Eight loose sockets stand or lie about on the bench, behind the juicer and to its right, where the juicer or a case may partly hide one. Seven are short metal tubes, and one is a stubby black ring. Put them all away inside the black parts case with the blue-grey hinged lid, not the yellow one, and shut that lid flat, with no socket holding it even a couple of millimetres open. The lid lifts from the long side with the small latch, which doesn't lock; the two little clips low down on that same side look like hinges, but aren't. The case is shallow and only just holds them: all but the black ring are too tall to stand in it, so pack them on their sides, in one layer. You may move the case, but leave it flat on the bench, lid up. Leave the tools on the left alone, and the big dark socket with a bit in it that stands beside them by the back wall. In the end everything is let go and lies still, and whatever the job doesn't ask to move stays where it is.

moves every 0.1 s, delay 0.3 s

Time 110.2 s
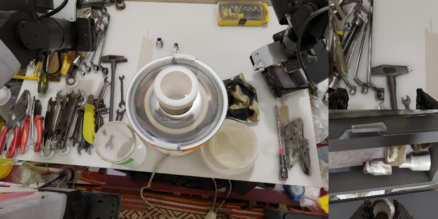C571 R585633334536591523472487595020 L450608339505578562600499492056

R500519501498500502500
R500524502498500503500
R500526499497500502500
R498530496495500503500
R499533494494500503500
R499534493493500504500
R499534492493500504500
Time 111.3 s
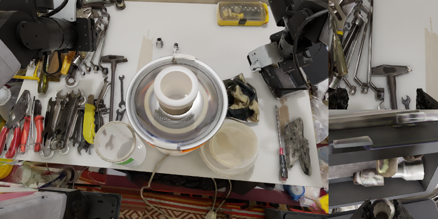C571 R584637336534591525473483595020 L450608339505578562600499492056

R500528491493500502500
R500525491494500502500
R500523492494500502500
R500523492494500502500
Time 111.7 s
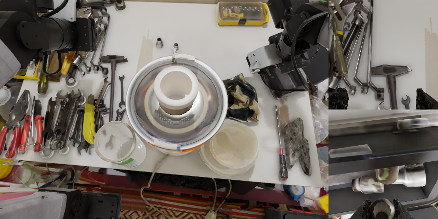C571 R584639336533591525473483595020 L450608339505578562600499492056

R500523491494500502500
R500520492494500502500
R501513494496500501500
R500504498
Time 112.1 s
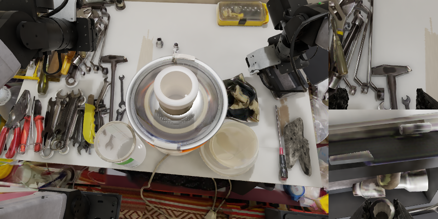C571 R584641336533591524473484595020 L450608339505578562600499492056

hold
hold
hold
R500498500500499500514
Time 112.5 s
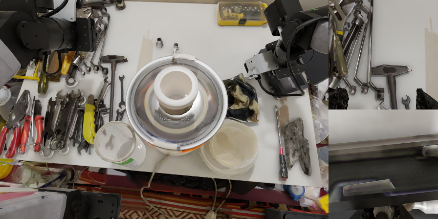C571 R584645334532593520474488596020 L450608339505578562600499492056

R500499500500499500507
hold
hold
hold
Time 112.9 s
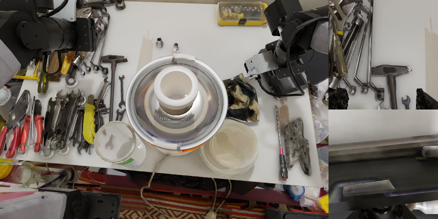C571 R584645334531593520474488596027 L450608339505578562600499492056

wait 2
R500483500
R500467501
R497454502503501502500
R495444501505502503500
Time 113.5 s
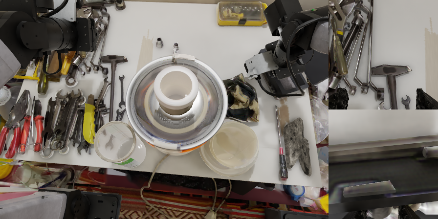C571 R584646334531593520473488596027 L450608339505578562600499492056

R488454504509506508500
R480464509513509512500
R473475514516511516500
R469479520519512519500
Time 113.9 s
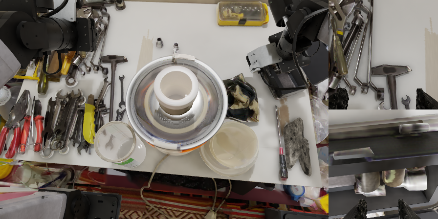C571 R583637336530592523473485595027 L450608339505578562600499492056

R462481525521512521500
R458482526521512523500
R456484528521512525500
R456485528520513526500
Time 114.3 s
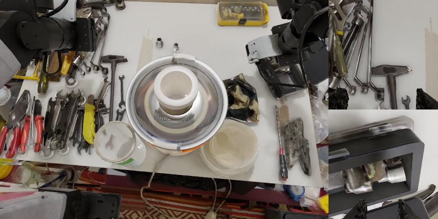C571 R578634339522593530485473595027 L450608339505578562600499492056

R455485528519512528500
R452483529519512529500
R450484528518511530500
R449485527517511531500
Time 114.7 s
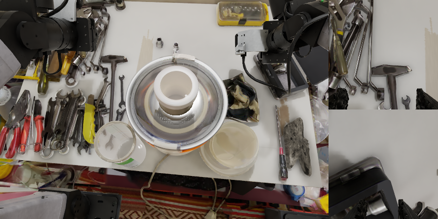C571 R568635344509591541501459591027 L450608339505578562600499492056

R448486525516510532505
R449487524514509533505
R448488522512508533505
R447488521511507534500
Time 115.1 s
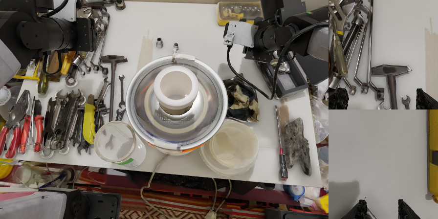C571 R557636349493585552521450584028 L450608339505578562600499492056

R447491517509506534500
R447496513507504534500
R448497509505503534505
R448495508505502534505
